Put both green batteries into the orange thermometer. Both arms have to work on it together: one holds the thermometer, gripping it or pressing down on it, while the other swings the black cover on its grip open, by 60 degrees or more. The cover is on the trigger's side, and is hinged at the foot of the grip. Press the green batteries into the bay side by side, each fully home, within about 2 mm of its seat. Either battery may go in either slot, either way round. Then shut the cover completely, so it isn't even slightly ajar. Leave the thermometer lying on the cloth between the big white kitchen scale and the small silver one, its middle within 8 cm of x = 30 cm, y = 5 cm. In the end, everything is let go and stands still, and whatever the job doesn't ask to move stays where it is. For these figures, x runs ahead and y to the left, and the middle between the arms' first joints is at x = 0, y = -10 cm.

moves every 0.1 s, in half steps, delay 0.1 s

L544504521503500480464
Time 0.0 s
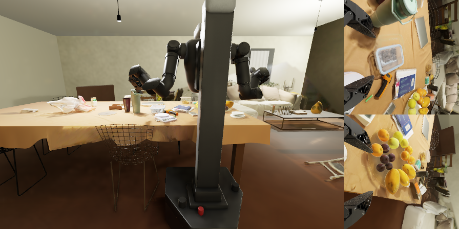C514 R665531614466558575591501541093e633525512 L444534583529558576594498465093e483514476

L591506540505498462464
L613512552493496451468
L613518552479492450483e480522551
L605524552460490460500e439520582
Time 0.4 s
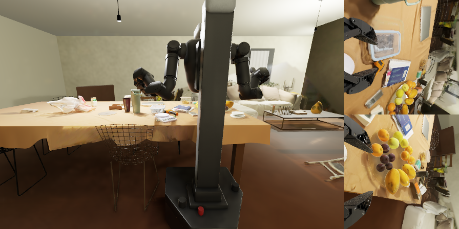C514 R665531614466558575591501541093e633525512 L463537592543551574590465473057e482518483

L597534542457496467500
L562512533465498483500
L548522524448490494500e332428550
L548532522422480498500e271362556
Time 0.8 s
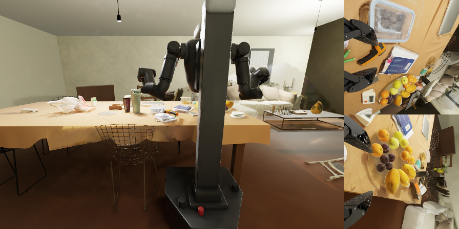C514 R665531614466558575591501541093e633525512 L478544599550559564584448483057e470518494

L567540520397474502500e241318602
L577552514371464506500e235286662
L572572499351454511500e263286706
L533592465342448517500e305306702
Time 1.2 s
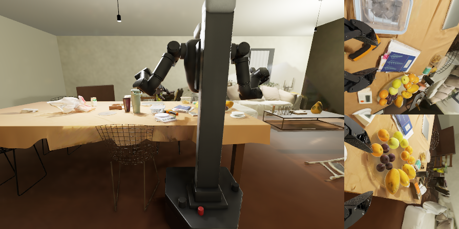C514 R665531614466558575591501541093e633525512 L494540612554560559582446480057e454510503

L502642439314436531500e373350735
L481680424296430545500e453410754
L470696419289432556500e515440771
L459668414320448553500e530458719
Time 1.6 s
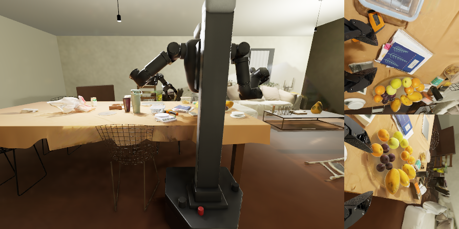C514 R665531614466558575591501541093e633525512 L505549617546583532581446522057e442499525

L453624415361468547500e531466662
L453574429407484535500e520470604
L473528469460494519500e509482547
L491506496492498506500
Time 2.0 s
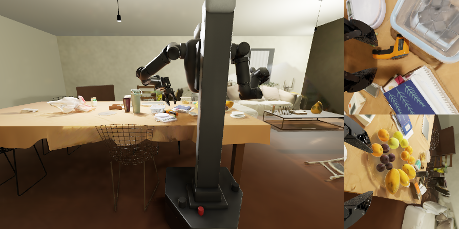C514 R665531614466558575591501541093e633525512 L499564606527595482582487555057e445495545

hold
hold
hold
L504532493
L512564486
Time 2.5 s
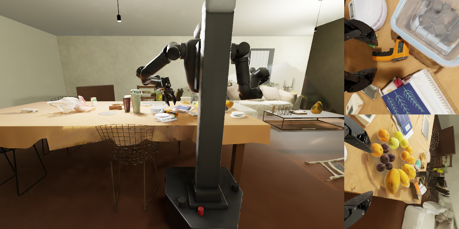C514 R665531614466558575591501541093e633525512 L499566607526595483582487555057e445495546

L516574477
L517566479e506502508
L514554485e503494513
L505546487
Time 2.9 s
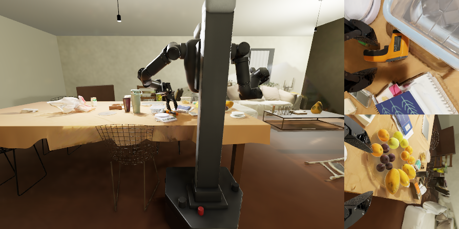C514 R665531614466558575591501541093e633525512 L503579603527595482582487555057e447497546

L504526493
L505510497
hold
hold
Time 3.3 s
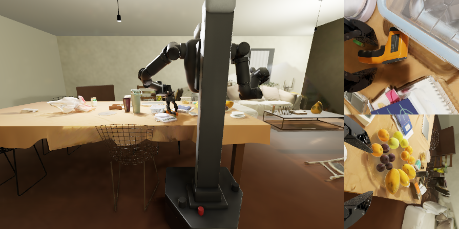C514 R665531614466558575591501541093e632525512 L503583603526595482582488555057e447497546

hold
hold
R463500501514482518500 L500502500500502500460
R424500500528464538500 L500500500500502500460
R414508498523460549500e497500497 L500500500500500500460
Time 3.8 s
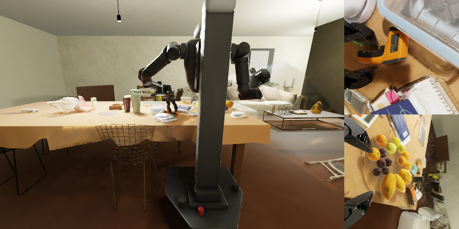C514 R657530614449545574584507554093e632525513 L503583602526595482583488555037e447497546

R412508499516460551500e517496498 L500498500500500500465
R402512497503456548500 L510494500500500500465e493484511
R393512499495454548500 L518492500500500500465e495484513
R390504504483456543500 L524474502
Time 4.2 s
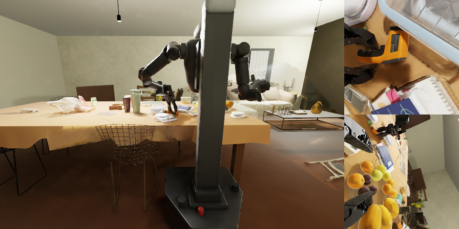C514 R637531613418516554557529577093e634525515 L505582602526595482583488555037e447496547

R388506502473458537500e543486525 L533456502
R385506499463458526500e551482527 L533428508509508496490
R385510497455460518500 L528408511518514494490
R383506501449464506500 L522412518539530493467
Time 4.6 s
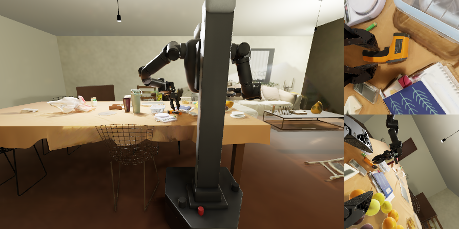C514 R614532613404506526525560576093e640522523 L511570603527595485585484550017e444492547

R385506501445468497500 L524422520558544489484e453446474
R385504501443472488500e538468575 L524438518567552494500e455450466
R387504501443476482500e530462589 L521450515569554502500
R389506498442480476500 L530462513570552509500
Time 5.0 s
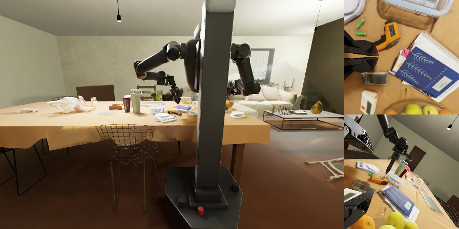C514 R591534613402518503517587547093e646516537 L516557609532593520594467505000e436484541

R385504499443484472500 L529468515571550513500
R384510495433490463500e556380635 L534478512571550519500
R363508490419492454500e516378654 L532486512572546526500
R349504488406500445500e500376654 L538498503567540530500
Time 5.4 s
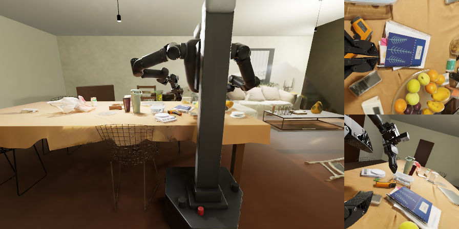C514 R574537614403525492522593530093e651508551 L521551616532575558591493459000e433482535

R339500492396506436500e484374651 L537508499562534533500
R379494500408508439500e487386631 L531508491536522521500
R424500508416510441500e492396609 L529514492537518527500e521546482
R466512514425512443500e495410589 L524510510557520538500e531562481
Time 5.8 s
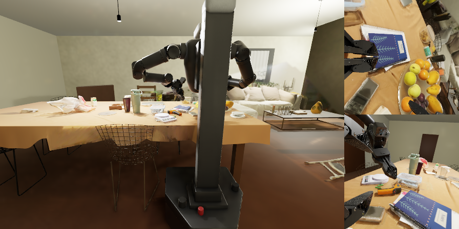C514 R554534611406530484527595515093e650501561 L525550619529555579579533448000e435488532

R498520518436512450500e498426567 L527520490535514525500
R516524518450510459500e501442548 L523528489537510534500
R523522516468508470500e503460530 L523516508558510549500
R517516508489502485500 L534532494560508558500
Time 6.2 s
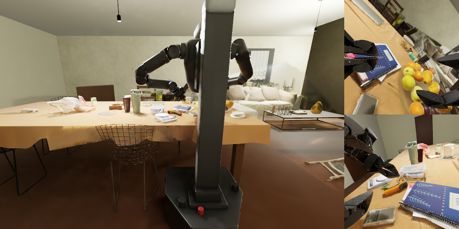C514 R553536613412543479546588488093e650493569 L530551620525529592560570462000e443499530

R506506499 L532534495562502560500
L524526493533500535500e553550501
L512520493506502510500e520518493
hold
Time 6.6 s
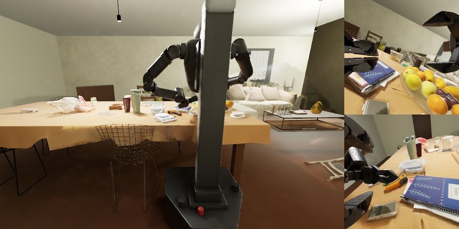C514 R554537613413545478548587488093e650491570 L535555620521509597538591483000e453510532

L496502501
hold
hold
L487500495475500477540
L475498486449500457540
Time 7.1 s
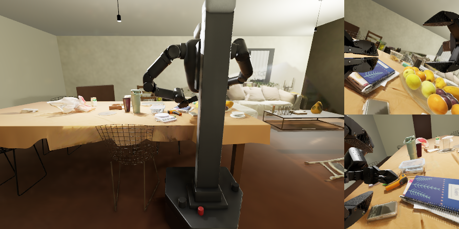C514 R554537613413545478548587488093e650491570 L534557619522517596544586475006e450507530

L466482488442496449540
L465482490442492449531
L463484491443486453519
L463486493442482457510e463450483
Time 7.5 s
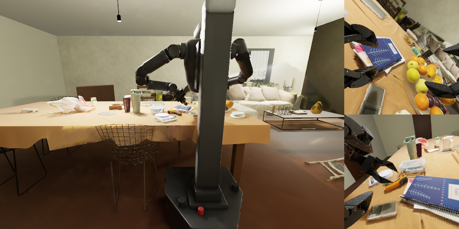C514 R554537613413545478548587488093e650491570 L527558614529550582571546447053e439495527

L465488494440476461500e475462492
L462490495441472465500
L463492499442468469500
L458498502441464473500
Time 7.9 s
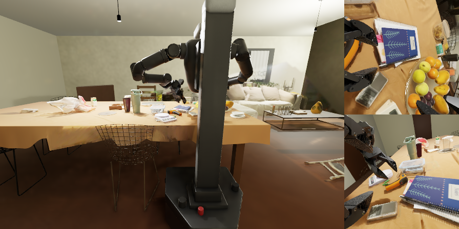C514 R554537613413545478548587488093e650491570 L522559609533575557588498452056e435488528

L460500503440460477500
L463506499438458483500
L465510500439456487500e528532540
L466512496438456491500e531530540
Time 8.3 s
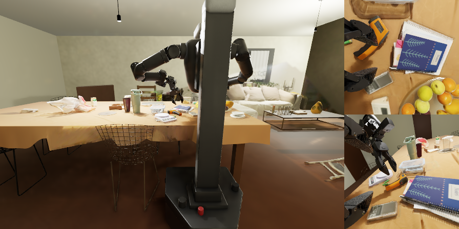C514 R554537613413545478548587488093e650491570 L514561606531591527595471489056e437490534

L469516493437454497500
L467520492437452503500
L471526485437452507500
L471528485438452512500
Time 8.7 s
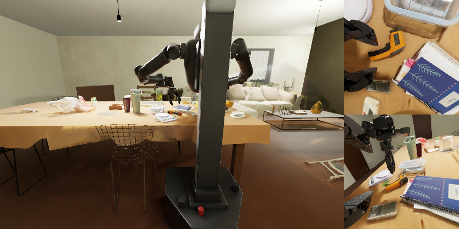C514 R554537613413545478548587488093e650491570 L506565602526596488589480540056e443494543

L486516490463472508500e513496532
L500504500491494502500e498486516
hold
hold
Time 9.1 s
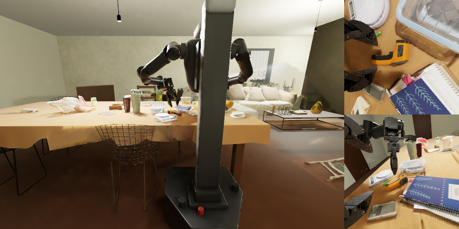C514 R554537613413545478548587488093e650491570 L505566602526595481586487548056e445494546

hold
hold
L515528499
L527556498498498501500
L529564491
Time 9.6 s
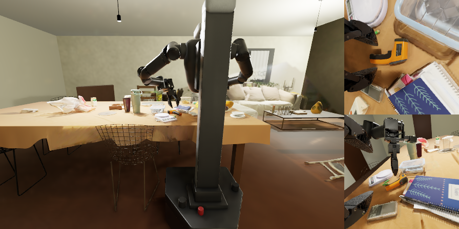C514 R554537613413545478548587488093e650491570 L508571602525595481586487549056e446495547

L524560487e511504513
L515552487e503494511
L505544487
L502526492
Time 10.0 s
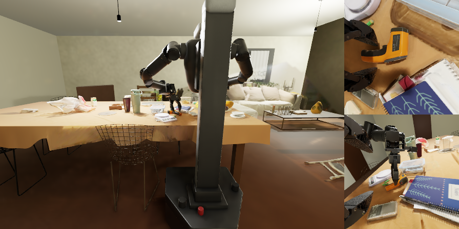C514 R554537613413545478548587488093e650491570 L511581600525595480586487549056e449497549

L503508497
hold
hold
hold
L500502498500500500460
